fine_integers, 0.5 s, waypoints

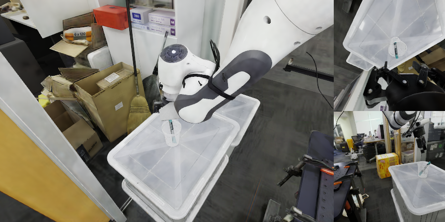R 701 -20 207, 22 -24 -95, 72 70 -1, 89. Camera 389 405 729, 45 -56 -70, -81 -58 -5
70051,-1955,20732,11042,26145,-1933,8860

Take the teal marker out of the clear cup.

71332,-2373,19468,11082,25933,-2068,8860
